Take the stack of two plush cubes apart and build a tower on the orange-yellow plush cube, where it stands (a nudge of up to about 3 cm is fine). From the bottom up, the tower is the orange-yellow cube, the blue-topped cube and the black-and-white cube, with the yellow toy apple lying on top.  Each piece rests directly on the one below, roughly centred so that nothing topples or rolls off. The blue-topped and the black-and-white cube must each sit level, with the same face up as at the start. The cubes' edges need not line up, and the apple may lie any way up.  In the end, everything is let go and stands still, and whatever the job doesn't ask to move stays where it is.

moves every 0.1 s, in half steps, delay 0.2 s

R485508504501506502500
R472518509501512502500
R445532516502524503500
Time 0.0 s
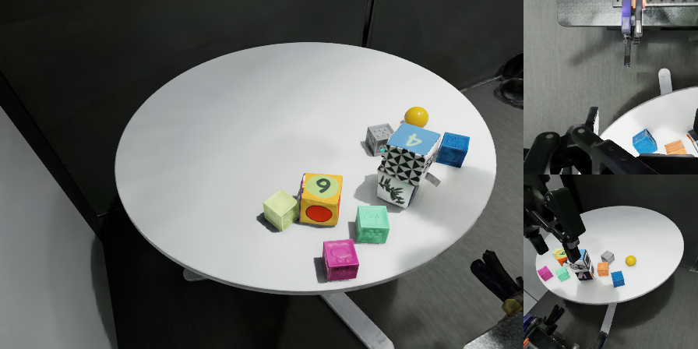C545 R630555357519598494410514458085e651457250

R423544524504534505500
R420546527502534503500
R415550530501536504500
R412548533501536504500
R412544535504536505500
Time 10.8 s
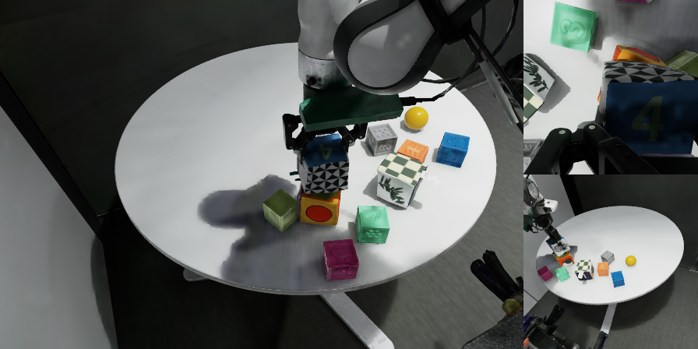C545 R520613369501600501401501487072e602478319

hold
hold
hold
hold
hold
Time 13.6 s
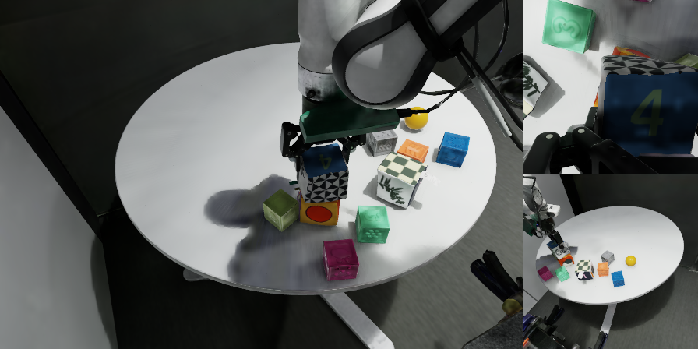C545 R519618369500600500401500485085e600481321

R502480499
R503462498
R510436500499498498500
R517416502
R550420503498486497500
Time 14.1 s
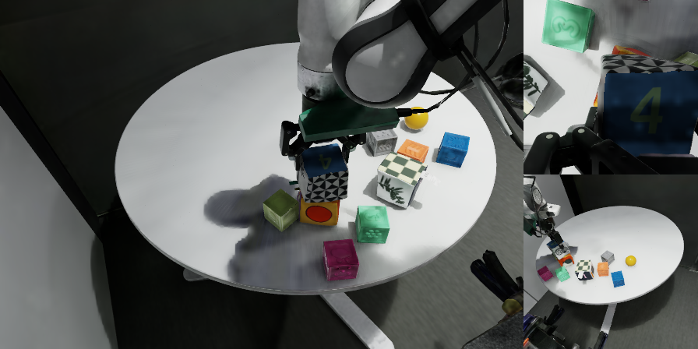C545 R519618369500600501401500486085e600480321

R577432503495478496500
R589450499492474499500
R602468499490468497500
R604478500490462497500
R596484496492462499500
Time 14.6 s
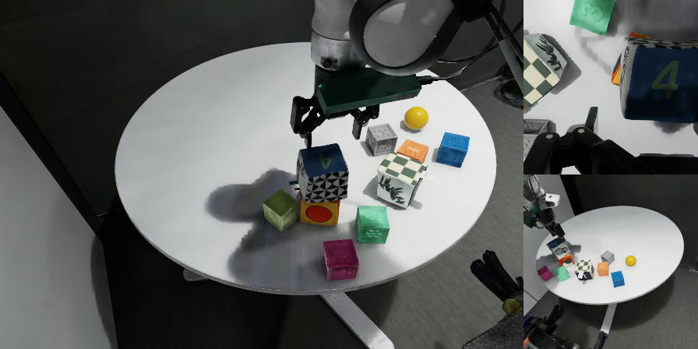C545 R526607373500600503402500479085e606474317

R595488497491460502500
R593490498491458502500
R587492500492460503500
R586504501492460503500
R583518501494458505500
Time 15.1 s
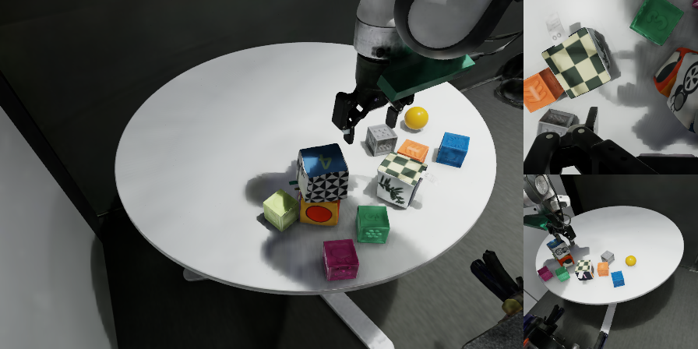C545 R544607377502600500409502458085e614469317

R572524499494460505500
R558544497495458504500
R543556498494458502500
R530564497496460501500
R516554501497470502500
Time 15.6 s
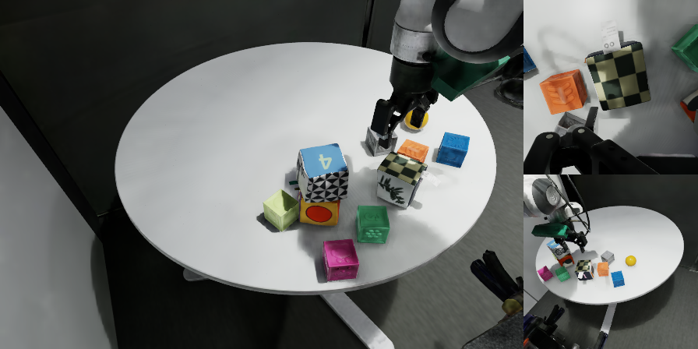C545 R557612379502600499419501441085e619468318

R511552504497474502500
R508546507497474502500
R506542508497476502500
R503538510497478502500
R501532512497482502500
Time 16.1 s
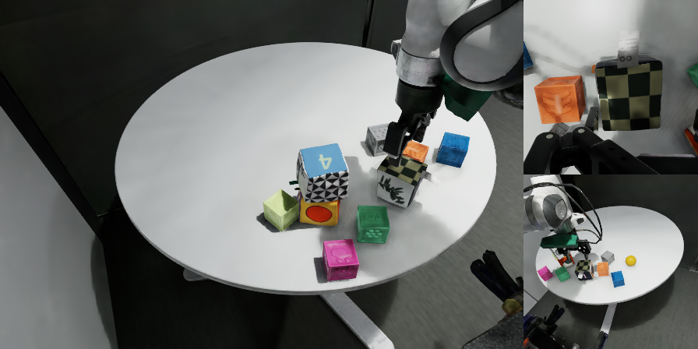C545 R562622377503600498432501427085e619472323

R498524514498484504500
R496520515498488504500
R496520515500490503500
R498522517498490501500
R498524514498490501500
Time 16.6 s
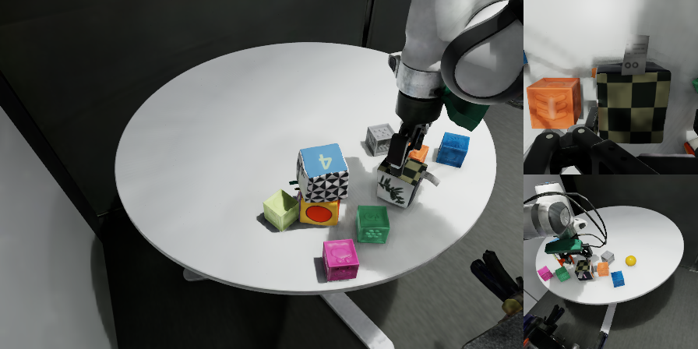C545 R563627377503600497437500422085e618475326

R495520514498492501500
R494514515500494503500
R494508515500494503500
R494504515500494503500
R494502512500494503500
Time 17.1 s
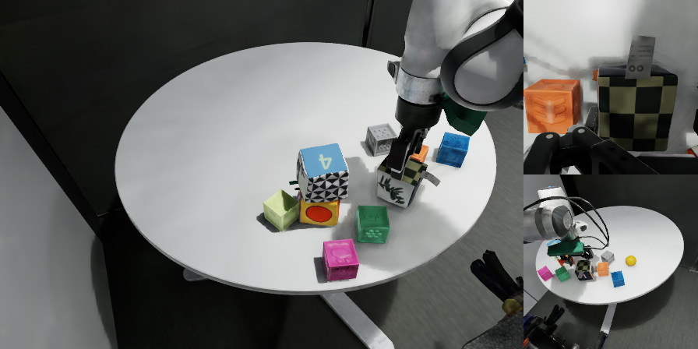C545 R563630377504600497438500421085e618477328

R494502512498494501500
R496504511
R498504507
R500504503
hold
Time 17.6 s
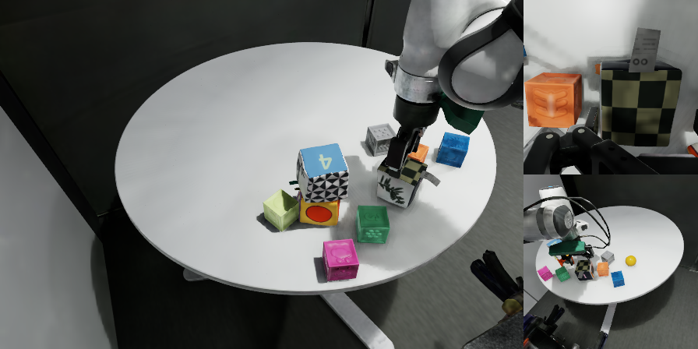C545 R562630379503600498440500420085e618477329

hold
R502496496
R502496496
R501496494
R501496494
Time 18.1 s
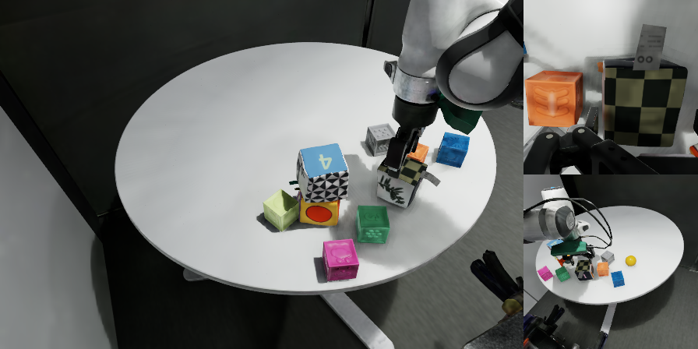C545 R562631379503600497440499420085e618478329

R499496496
R499494496
R498494497
R500496497
R502496499
R503496500
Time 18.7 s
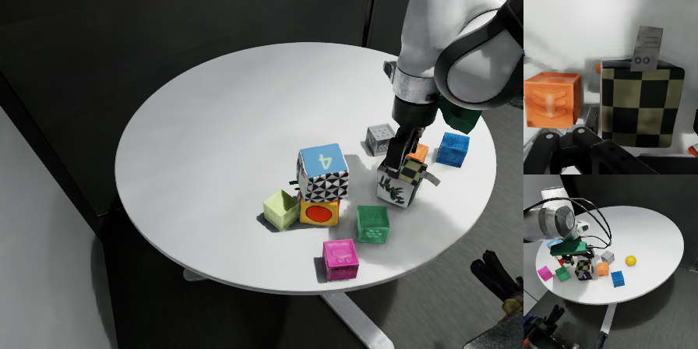C545 R562631379503600496440499420085e618478329

R503496500
R503496500
R502496499
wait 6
R506508501501500502500
R508514504
R508526504504498502500
R505534506505498504500
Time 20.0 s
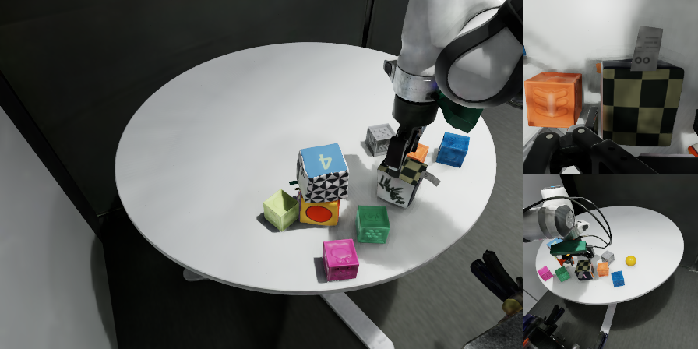C545 R563630379503600496440499420085e618478329

R502544509506498505500
R497552510508496507500
R496554511509496506500
R493552510509498506500
R490540510508498504500
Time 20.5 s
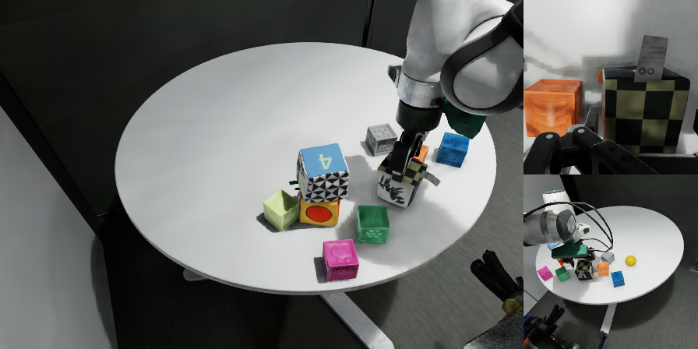C545 R564633378502600497440499420085e618479330

R488530511508500504500
R488522511507500502460
R490518513507500502460
R491518512507500502460
R491518512507500502460
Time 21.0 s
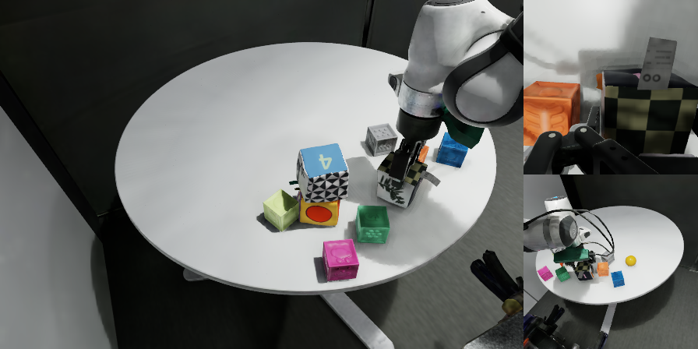C545 R564637378501600497441499419077e617481332

R492518509504502502460
R494516505503502500460
R494512505501502502460
R495512504
R497512502
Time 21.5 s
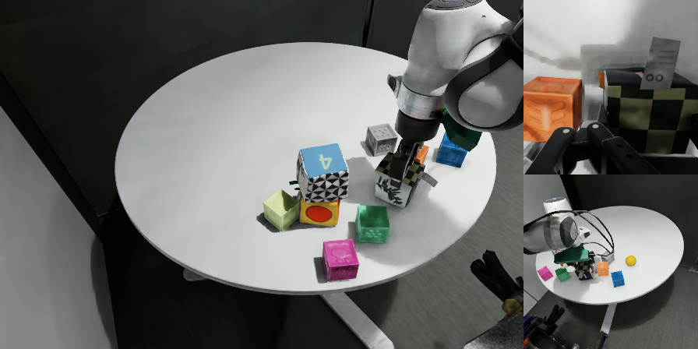C545 R564638379500600500442500419068e616481332

R498512501
R498512501
R500494500496502498490
R502476499495502496490
R500446500
R500418500
R503376498496502498490
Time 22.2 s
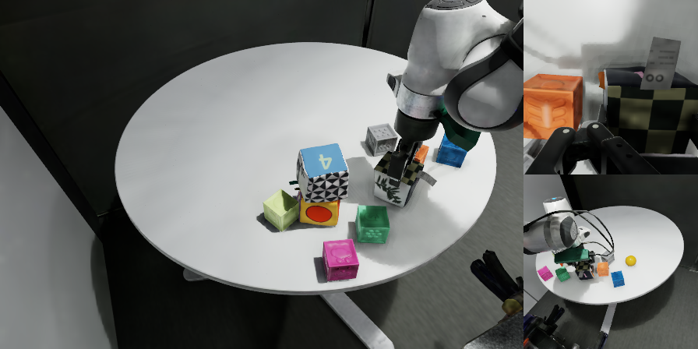C545 R563637380500600501442501419068e616481331

R506344495
R514324489499498498490
R521362482
R527362473498494497490
R508370464495494496490
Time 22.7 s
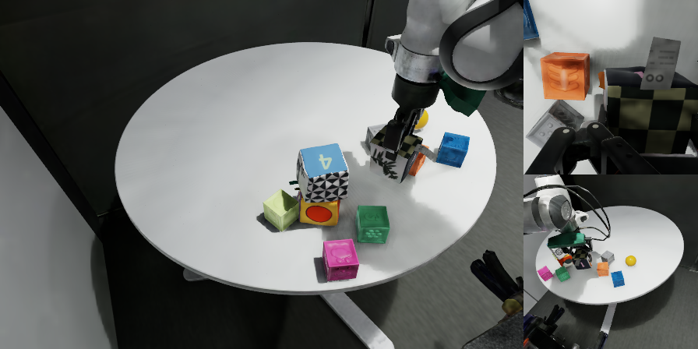C545 R560619383499600502439501421068e620472324

R489362461493494498490
R463382457495494496490
R445406456495494496490
R432432456495496496490
R421458457493498498490
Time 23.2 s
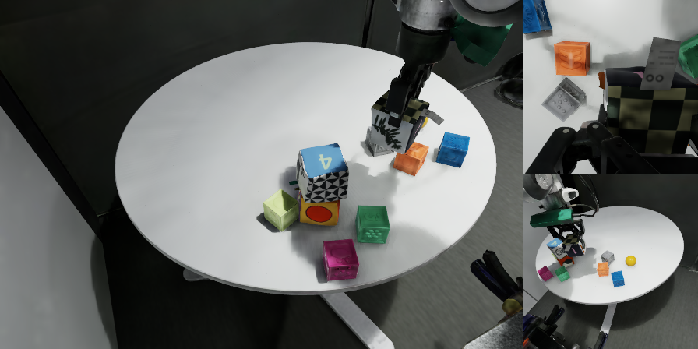C545 R557600381499600503440501420068e624463312

R415476459493500498490
R410486459492502499490
R434494472493502498490
R432496476492500496490
R433498480494500495490
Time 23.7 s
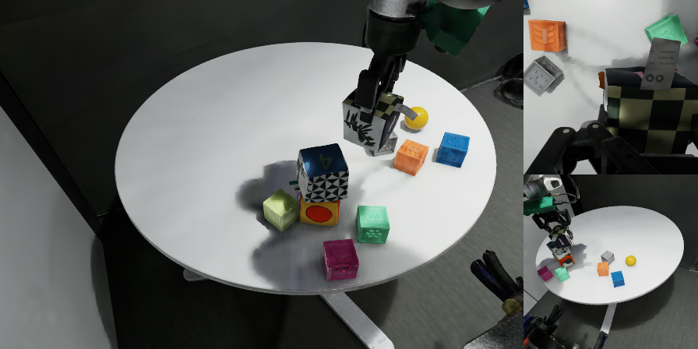C545 R540591374498600504441502419068e620463308

R429496478494500495490
R440494480494500495490
R449496481494500495490
R458496487495500496490
R464498489496500495490
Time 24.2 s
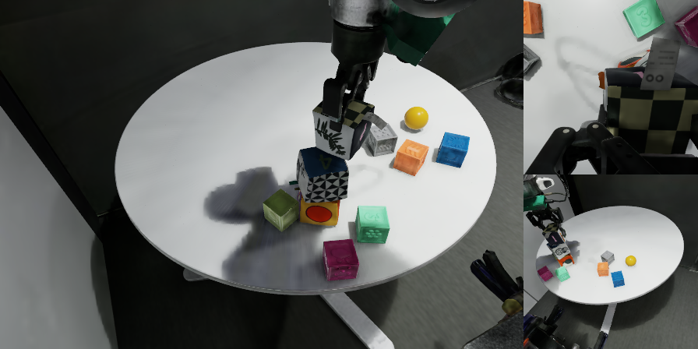C545 R528592371498600503441501419068e615466312

R470498490496500495490
R474496489495500494490
R481494491495500494490
R487496492495500494490
R491500494496500495490
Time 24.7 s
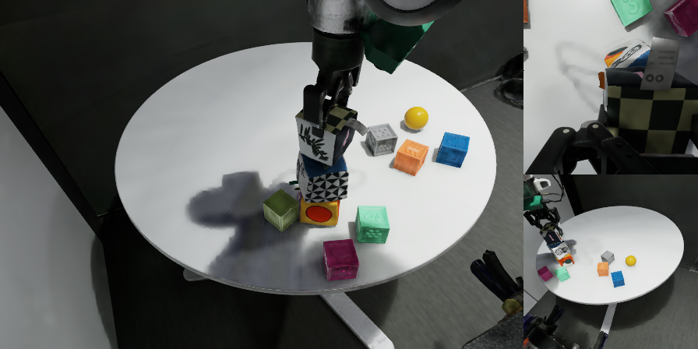C545 R521593369497600502441500419068e612468314

R491504494496498495490
R492504493496498495490
R495500496
R498496497
R499492498
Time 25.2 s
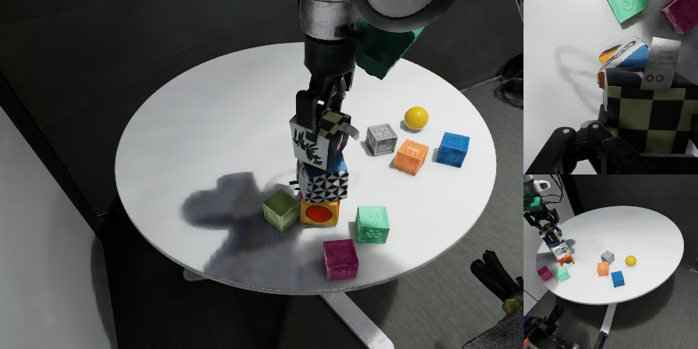C545 R519595368498600502441500419068e610470315

R502490499
R502490499
R503490498
R503490498
R502492496
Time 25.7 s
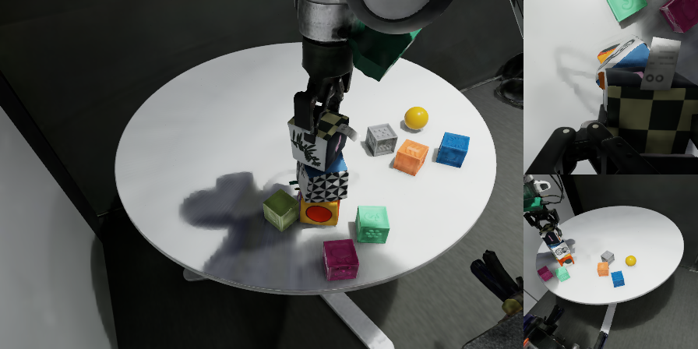C545 R518595368498600501441500419068e610471316

R502496496
R500498497
hold
hold
hold
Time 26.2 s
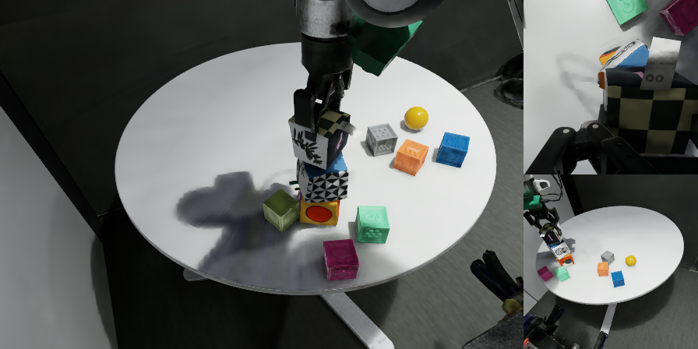C545 R519594368500600501441501419068e610471316

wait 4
R504506499
R506514498499502498490
R506518498
R507522500
R506518501
R505512504
R504506505500500500517
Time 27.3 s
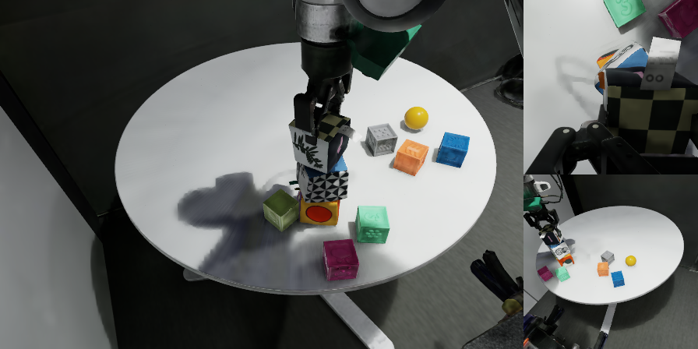C545 R519596367501600499441500419068e610471316

R502504506501500502517
R502504506501500502517
R501504504501500502511
R500502503
hold
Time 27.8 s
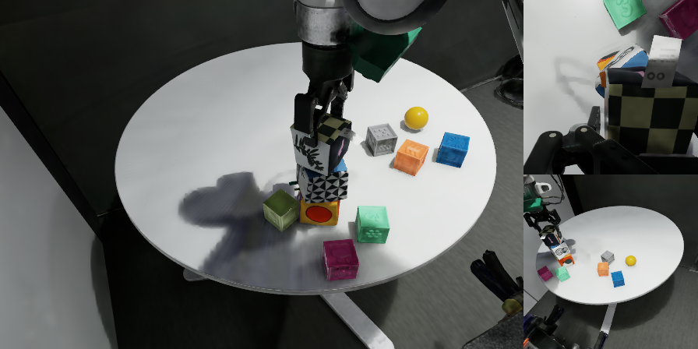C545 R519597367501600499441500419082e609472317

hold
hold
hold
hold
hold
hold
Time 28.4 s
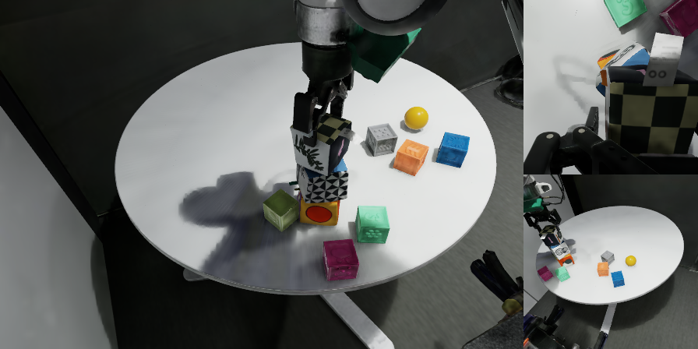C545 R519597368500600499441500419084e610472317

R503484498
R505464496
R508440504
R513416508
R535418524
R556428536
R564446540495498496500
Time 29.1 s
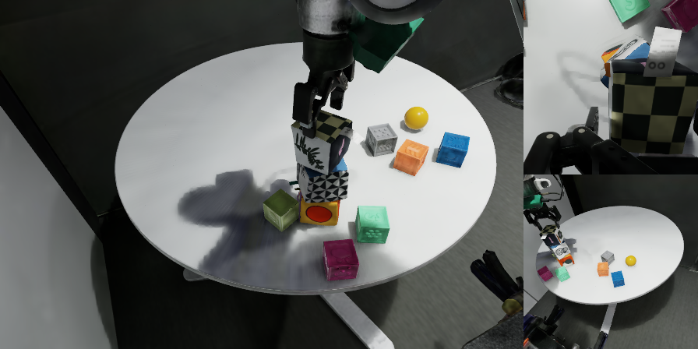C545 R519592370499600502440501420084e611470316

R572466544492498496500
R577480543492496496500
R578486544492496496500
R560488528492496496500
R560492528492496496500
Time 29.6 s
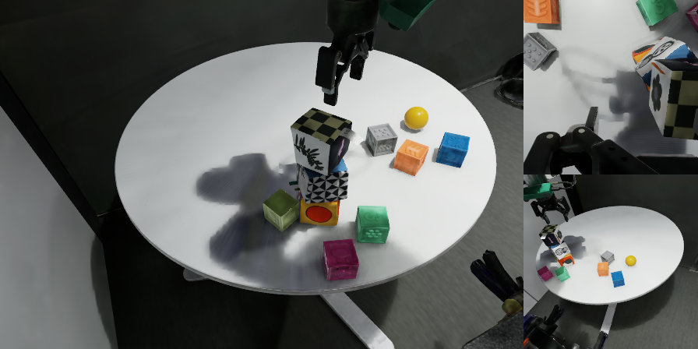C545 R530586382499600502440501420084e616467315

R561496529492496499500
R567500537492496499500
R555500527492496499500
R554508530492496499500
R551518532492496499500
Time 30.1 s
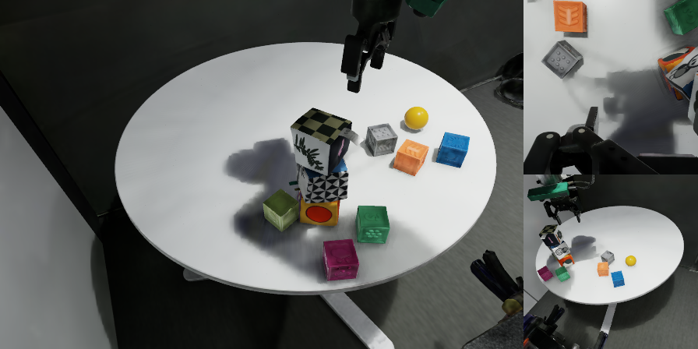C545 R541587391501600501440501420084e619467317

R556528538492496499500
R541524529493496500500
R539530536494496502500
R537534543494496502500
R542542553495496504500
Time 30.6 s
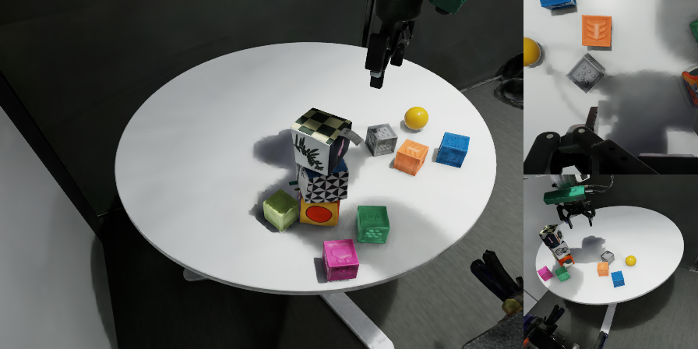C545 R553591398502600500440501420084e622469320

R531534545495496504500
R533536551495496504500
R535538554497496502500
R540542560
R530534550
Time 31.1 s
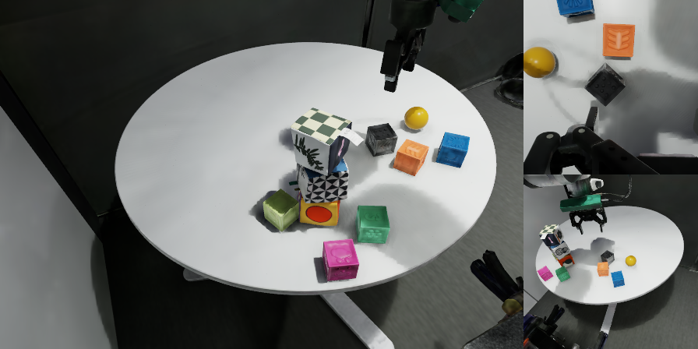C545 R562598405502600497439499420084e623472325

R532536553
R534538557497494502500
R542542563497494502500
R530534555
R534538557
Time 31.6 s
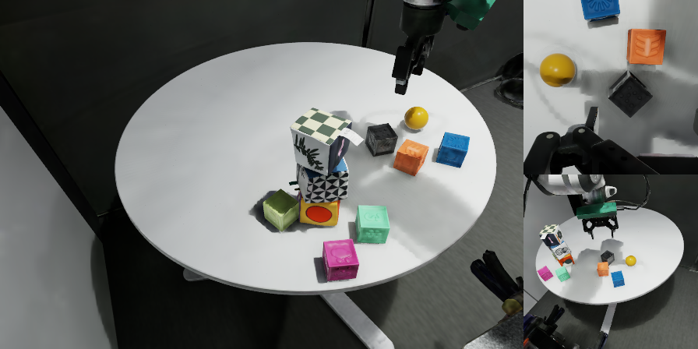C545 R570605413502600497439499420084e625477331

R534542559
R540546565498496501500
R530536555
R532540556
R532544556
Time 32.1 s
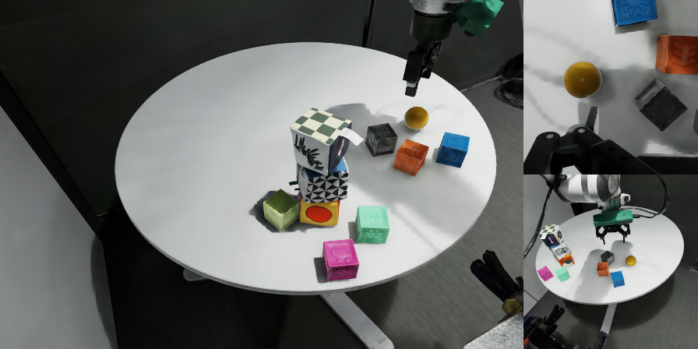C545 R579613422502600496439498420084e627483337

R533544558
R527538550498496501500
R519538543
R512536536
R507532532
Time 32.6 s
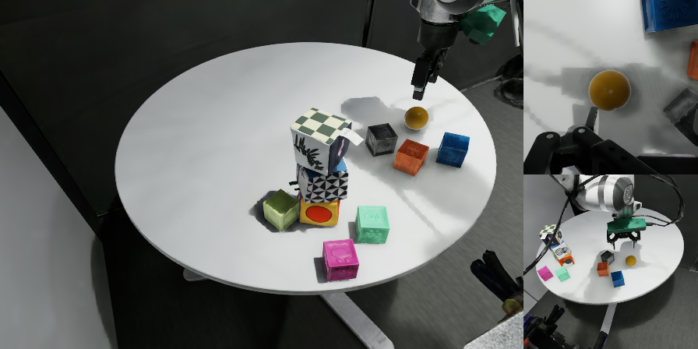C545 R587621429502600495439498421084e629489342

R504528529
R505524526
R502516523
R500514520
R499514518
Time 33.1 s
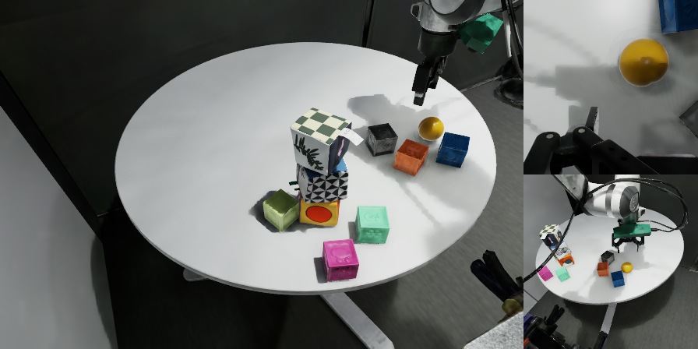C545 R590627432503600494439497421084e629495345

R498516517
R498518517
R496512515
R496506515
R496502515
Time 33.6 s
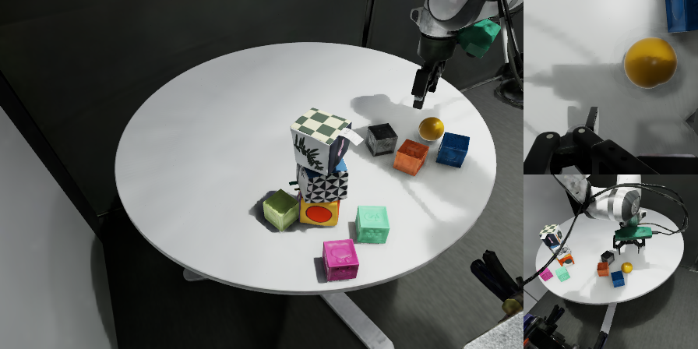C545 R590630433502600494439497421084e629497346

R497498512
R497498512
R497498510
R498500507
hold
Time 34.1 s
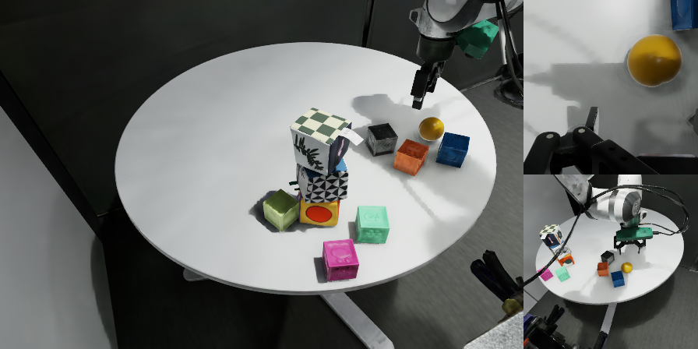C545 R590630434502600495440497420084e629498347

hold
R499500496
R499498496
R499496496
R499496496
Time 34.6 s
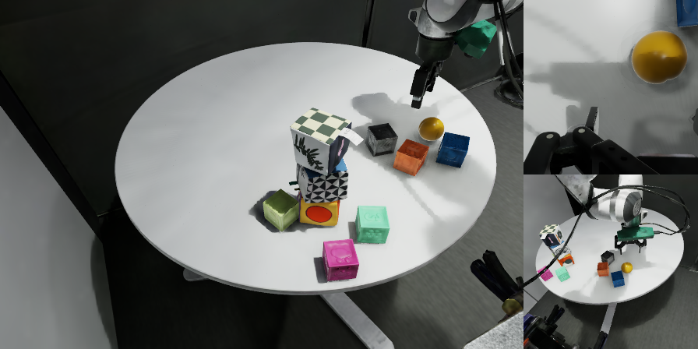C545 R590631435502600495441497419084e629499347

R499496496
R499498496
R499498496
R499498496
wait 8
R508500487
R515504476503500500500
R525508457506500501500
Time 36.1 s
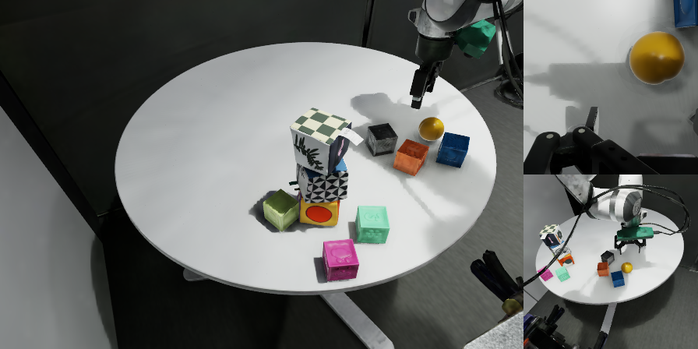C545 R590631435502600495441497420084e629499347

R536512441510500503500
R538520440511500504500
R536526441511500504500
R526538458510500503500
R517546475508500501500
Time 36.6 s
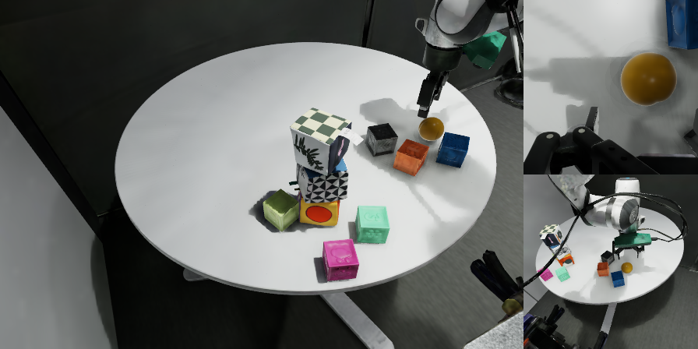C545 R593634428501600496441498419084e630496346

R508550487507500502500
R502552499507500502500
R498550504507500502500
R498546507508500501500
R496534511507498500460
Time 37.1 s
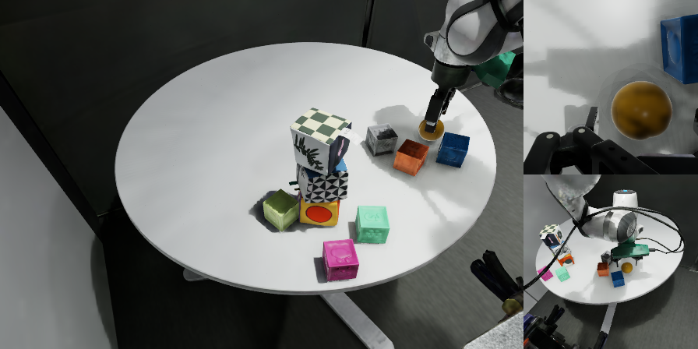C545 R596640423501600497441498419084e631495346

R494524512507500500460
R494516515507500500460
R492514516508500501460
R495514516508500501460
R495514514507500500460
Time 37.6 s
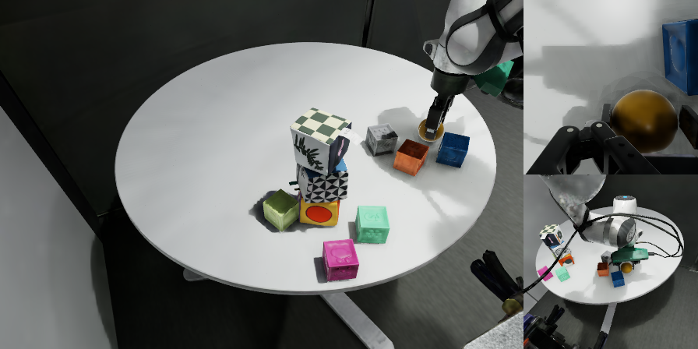C545 R597644422501600497441497419060e631497347

R496514511506502501460
R496514505503502500460
R497514502
R498514501
R498514501
